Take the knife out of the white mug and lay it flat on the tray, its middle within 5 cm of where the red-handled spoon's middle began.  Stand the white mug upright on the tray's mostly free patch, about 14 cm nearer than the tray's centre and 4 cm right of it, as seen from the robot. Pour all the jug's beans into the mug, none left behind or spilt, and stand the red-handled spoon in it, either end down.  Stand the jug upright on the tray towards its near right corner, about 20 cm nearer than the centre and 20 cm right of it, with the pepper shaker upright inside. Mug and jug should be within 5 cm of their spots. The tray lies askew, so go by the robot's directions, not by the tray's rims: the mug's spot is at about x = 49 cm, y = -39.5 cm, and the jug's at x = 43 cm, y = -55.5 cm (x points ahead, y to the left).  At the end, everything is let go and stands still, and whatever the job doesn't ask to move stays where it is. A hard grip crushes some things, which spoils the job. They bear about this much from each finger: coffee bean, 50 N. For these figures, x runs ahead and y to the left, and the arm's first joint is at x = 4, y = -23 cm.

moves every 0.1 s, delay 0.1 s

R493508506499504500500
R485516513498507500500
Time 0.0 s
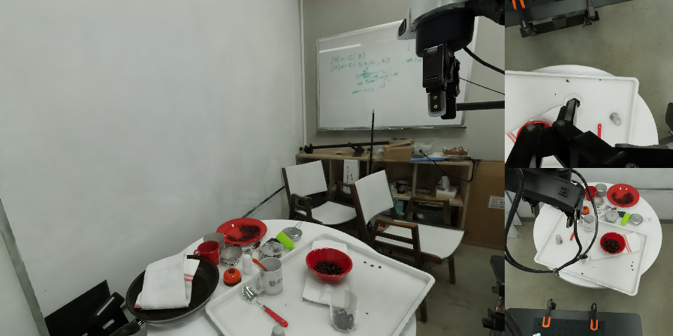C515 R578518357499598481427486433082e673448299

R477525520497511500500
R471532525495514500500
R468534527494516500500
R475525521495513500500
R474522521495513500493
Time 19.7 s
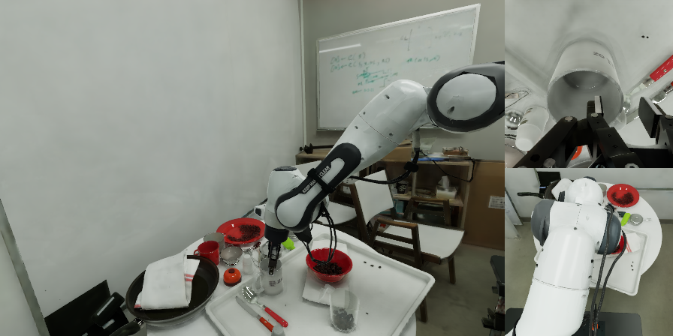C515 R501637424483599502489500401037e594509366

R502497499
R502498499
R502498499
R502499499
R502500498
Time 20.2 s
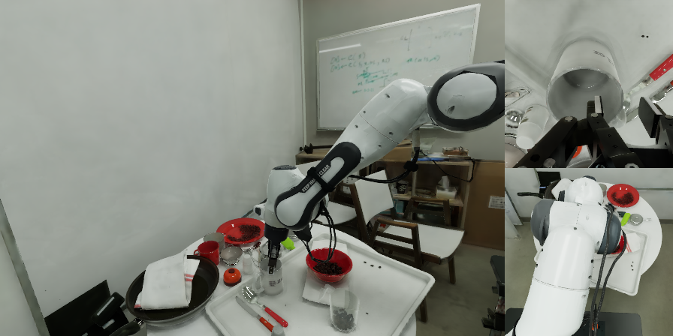C515 R501636424483599502489500401037e595509366

R502500498
R502500498
R502500499
hold
hold
hold
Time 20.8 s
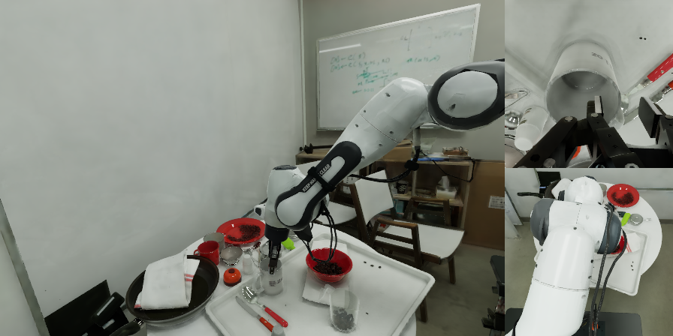C515 R502636423484599501489500401037e595509366

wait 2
R498510501
R496520501
R494528501
R491535502
R489529504
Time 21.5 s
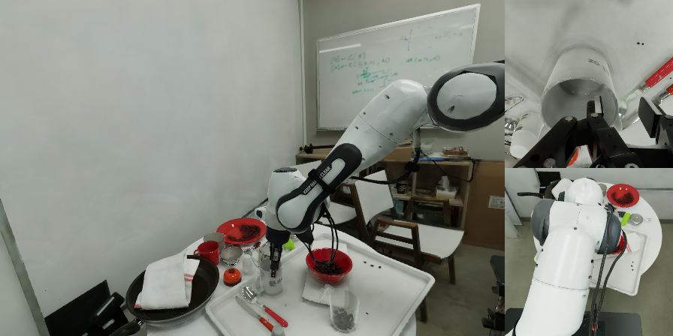C515 R503640422485599500489499401037e594510366

R487521506
R487513507502500502500
R488508507502500502500
R489506507502499502500
R489507506
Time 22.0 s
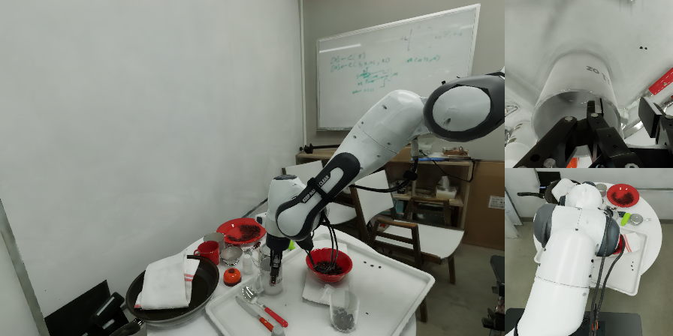C515 R503644422485599500489498401037e594515367

R491507505502499502462
R492506504501500501462
R495503504501500501465
R497500504501500501474
R499498503501500500482
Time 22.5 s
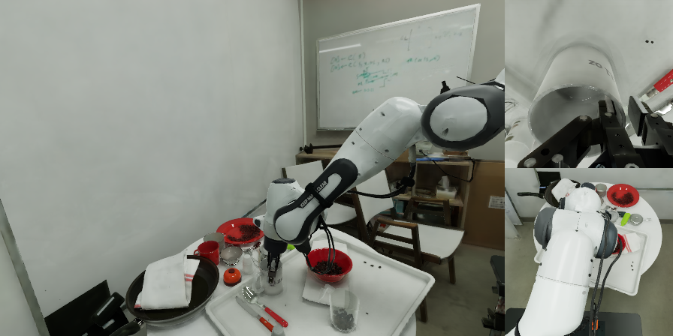C515 R500646423483599501489499401009e593518366

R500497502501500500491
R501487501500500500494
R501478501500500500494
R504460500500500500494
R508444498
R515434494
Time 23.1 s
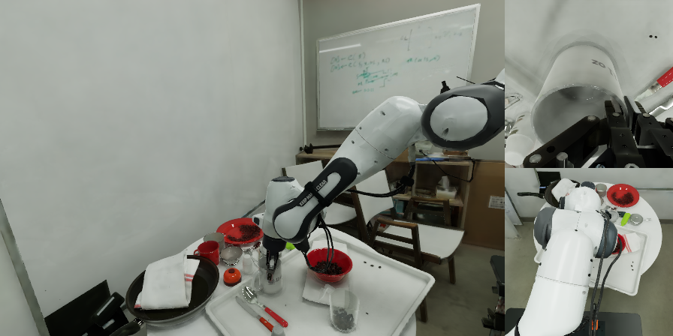C515 R499642424482598503490501401006e593514366

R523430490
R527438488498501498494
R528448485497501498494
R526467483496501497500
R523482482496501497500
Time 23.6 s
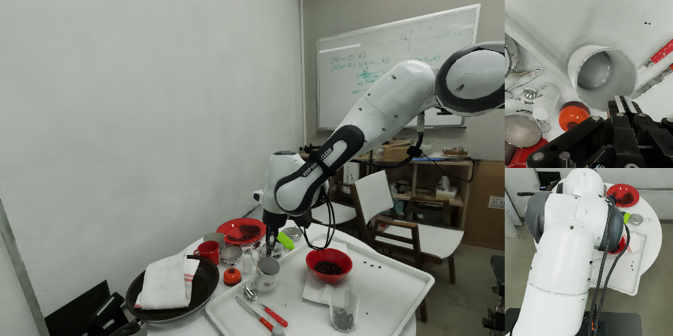C515 R501622426481598505490504401000e596501365

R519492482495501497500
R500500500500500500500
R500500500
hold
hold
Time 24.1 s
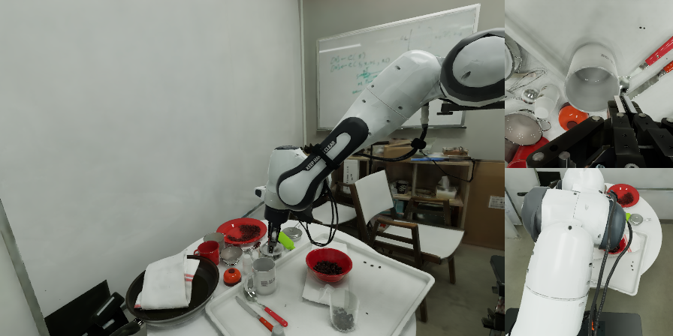C515 R502621425481598505490504401000e597498364

R501501499
R502501499
R497510497499500499538
R493518496498500499538
R489527495497501498535
R485533495497501498527
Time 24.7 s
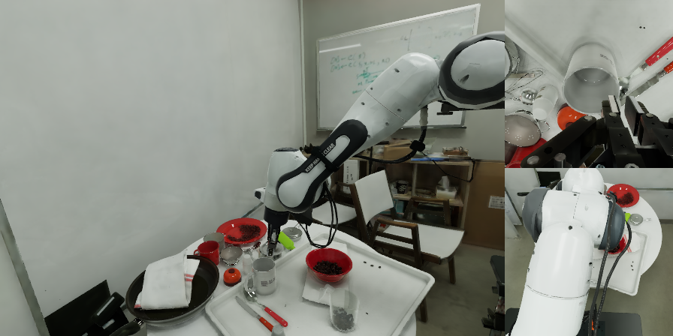C515 R501624424482598505491503400019e596501364

R485536496497501498519
R485537497497502498511
R487537499497502498500
R489537501497502498500
R491534502498502498500
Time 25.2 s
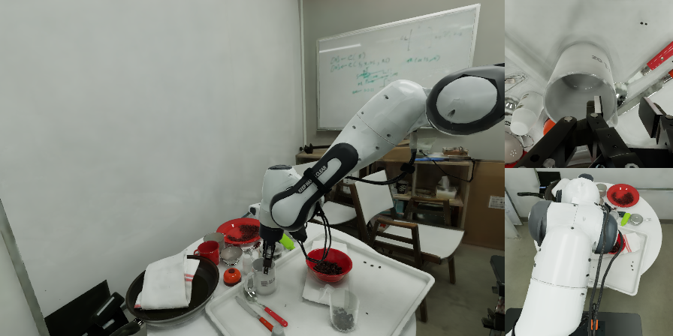C515 R496638422482598502491501400038e593513365

R492531503498502499500
R494520502
R495511502
R497503502
R498498501
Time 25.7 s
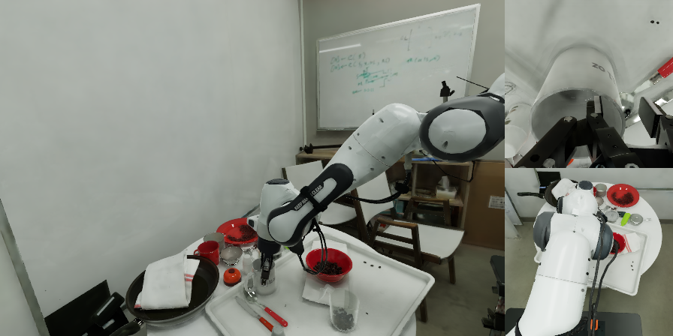C515 R495646423482598502491501400038e591522365

R500497500
R501498499498501498500
R501499498499501498462
R500501498499501499462
R500502498499502499464
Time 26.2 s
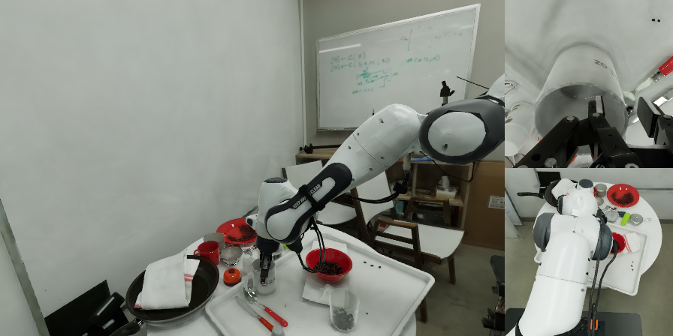C515 R494645423483599501491500400026e591523365

R500502499500502500473
R500501500500501500482
R500500500500501500490
R500490500500500500493
R501480500500500500493
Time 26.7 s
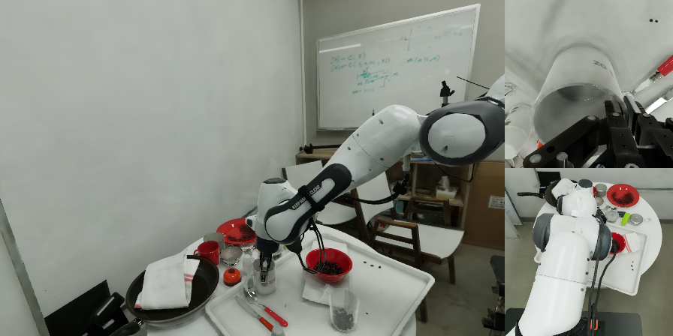C515 R494646423484599501490500401006e591522364

R504463499500500500493
R507446498
R514434495
R520428492
R524437490
R526447488
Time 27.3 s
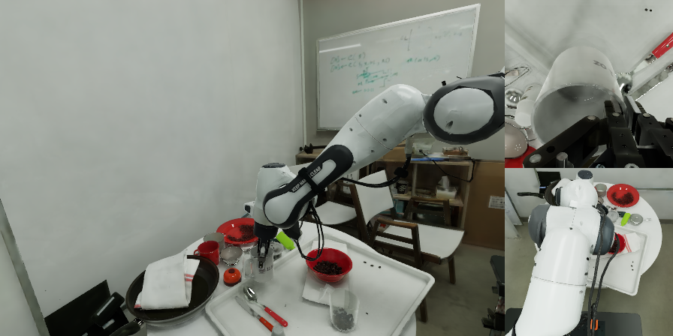C515 R494629425483599503489501401006e592512364

R523464488
R519477488
R514486489
R511489491
R508489492
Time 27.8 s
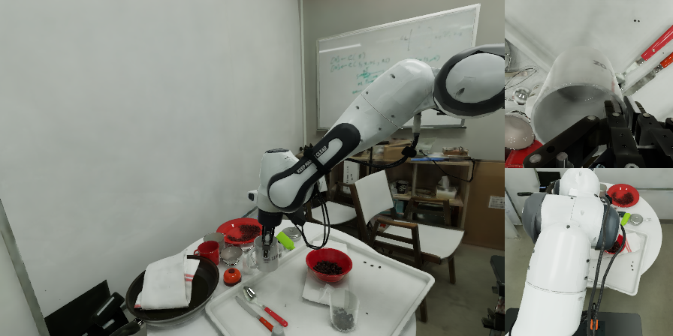C515 R498624423485599502489501401006e595502363

R507487494
R505487495
R505491494
R504498493
R502504494
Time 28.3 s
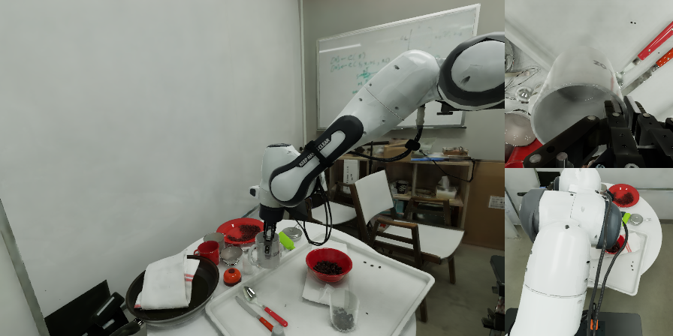C515 R500619422484599502489500401006e596499363

R500506496
R499505499
R498503502
R497501503
R497501503
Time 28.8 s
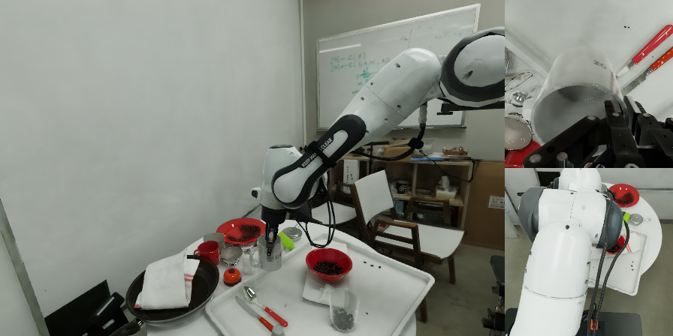C515 R500620421484599501489500401006e596497363

R497501503
R497501502
R497501502
R497501502
R497501502
R497502501
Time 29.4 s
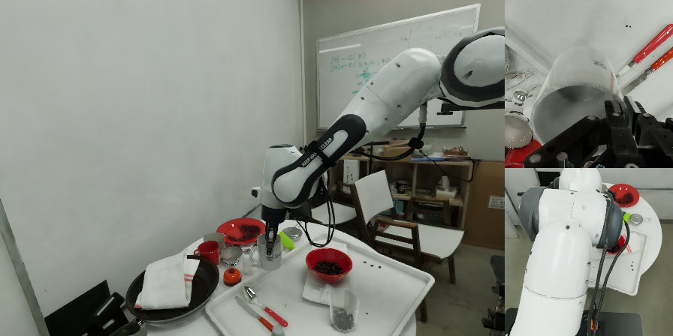C515 R500620421484599502490500401006e596498363

R498503501
R499502500
hold
hold
hold
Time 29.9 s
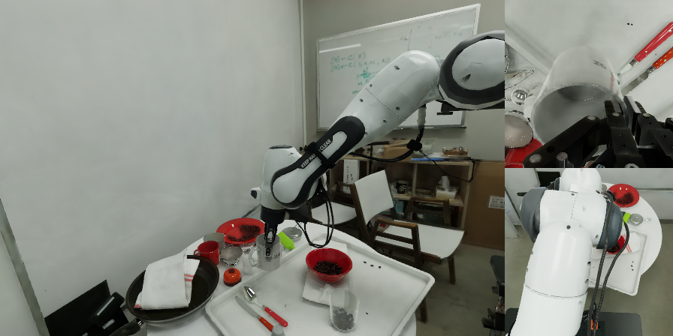C515 R499621422484599502490500401006e596498363

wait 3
R512496497500504500493
R523493494500507500493
R538490491500511500493
R550485489501515499493
R557482487501517499493
R561481485501517499493
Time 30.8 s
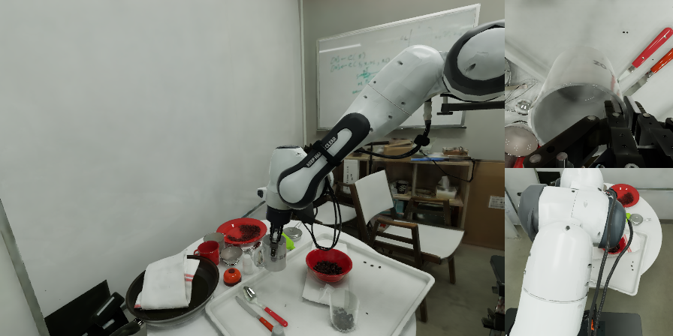C515 R507620421483599502480499402006e599492363

R563481483501517499493
R565483482501517499493
R566485482501517499493
R566486481501517500493
R565487481502517500493
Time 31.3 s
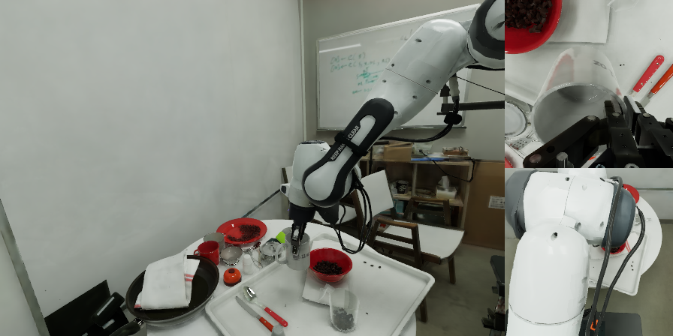C515 R525618417485599504463498407006e605480359

R565488481502517500493
R564488481502517500493
R563488481501517500493
R562488481501517500493
R561487482501517500493
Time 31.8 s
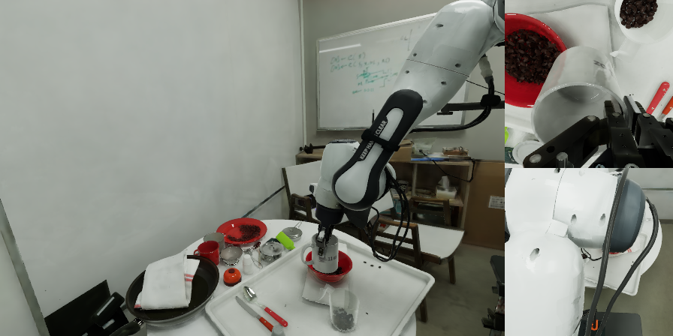C515 R544617412487599507447499415006e611471355

R561487482502517501493
R560490482502517501493
R560494482502517501493
R558497482502516501493
R548509485502514501493
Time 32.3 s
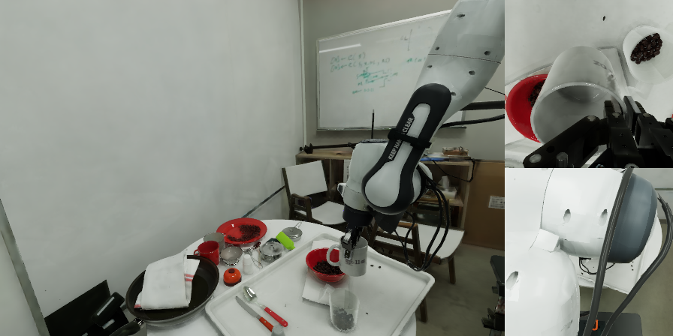C515 R563618408489599510433499426006e615466353

R539521487502512501493
R530529490501511501493
R520539493501509501493
R513545496501508501493
R507545497501507501493
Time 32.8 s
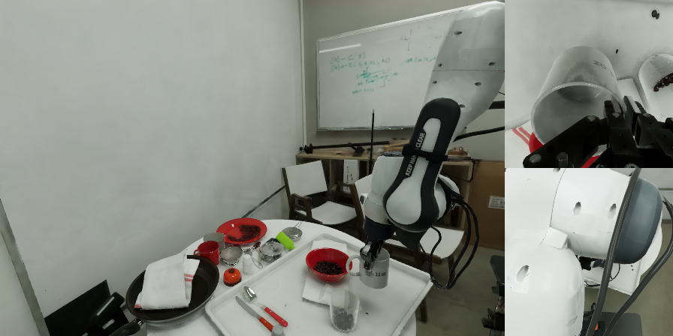C515 R574629404490599511426500433006e614470356

R502542499501506502493
R499538501502505502493
R497532502502504502493
R498528502501503502493
R498518502501503502493
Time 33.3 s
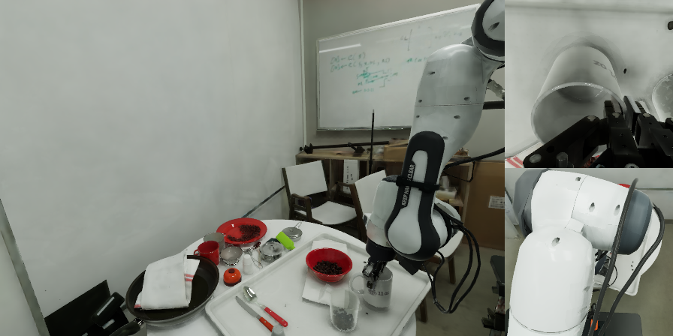C515 R575643404491599511424501435006e609480363

R498509502501503502493
R499502502501503502493
R499498501501503502493
R500498499501503502493
R501498498501503502493
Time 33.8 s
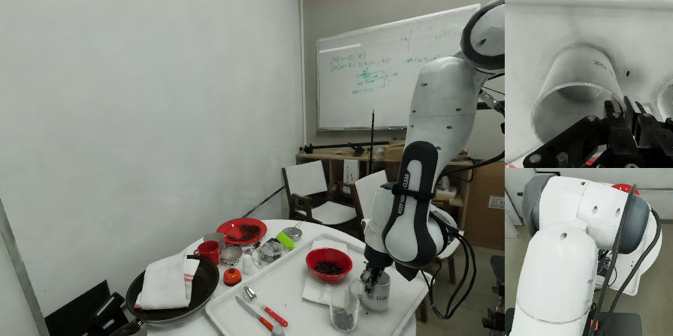C515 R574646405491599512423500436006e607484365

R501499498501502502527
R502499498501501501527
R503499497500500500527
R503500496499500500518
R503488496499500499512
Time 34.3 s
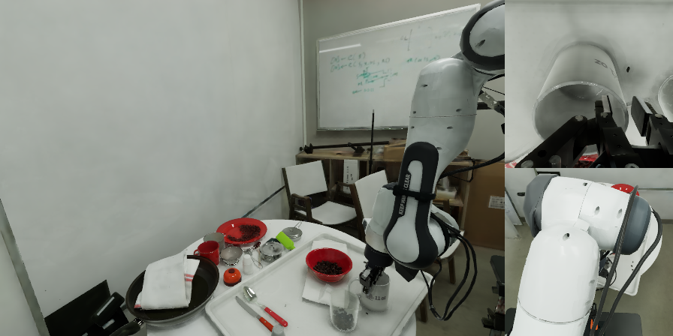C515 R574646405489599513422500437032e608483365

R502476497498500499500
R498455498496500496500
R495439498493499494500
R482442500488500490505
R471452501484500487505
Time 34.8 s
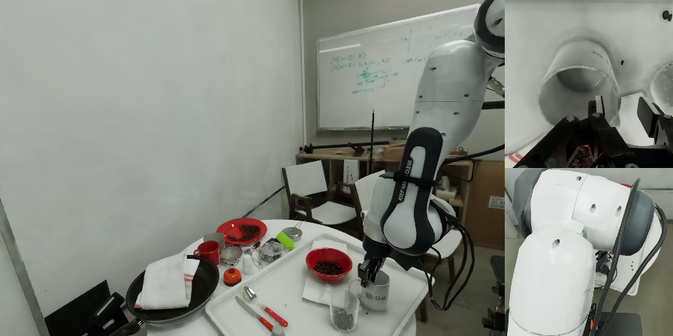C515 R572635405492599508422499438036e610477361

R472469501487500488500
R466483505486500487500
R464494508485500486500
R470500510487500487500
R465503515487500486505
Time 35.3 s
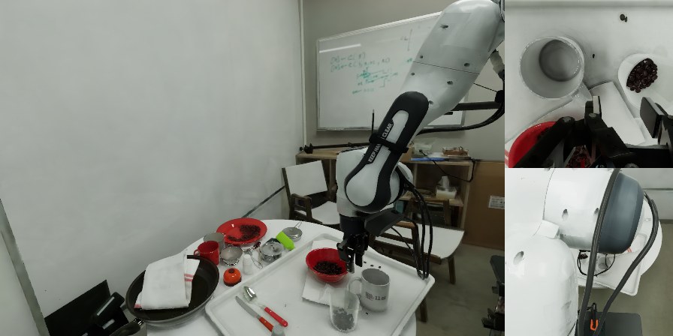C515 R560624404504599488421496439041e609472355

R462505516486499485505
R468506514488499487500
R462507516487499486500
R461508515486499484500
R466508513488499486500
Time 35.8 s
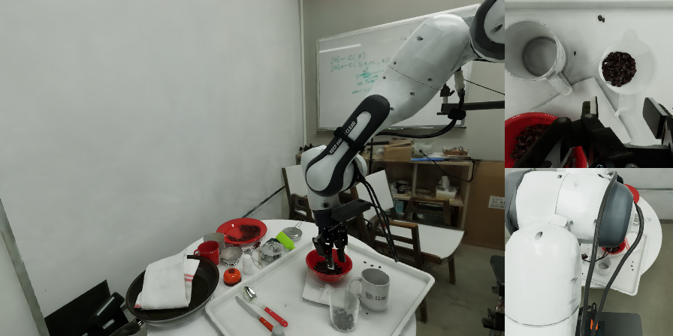C515 R549623406517594471420496440046e602484359

R472519512490499487500
R480527508491499489500
R485531505491498489500
R487529504492498490500
R489522504494499492500
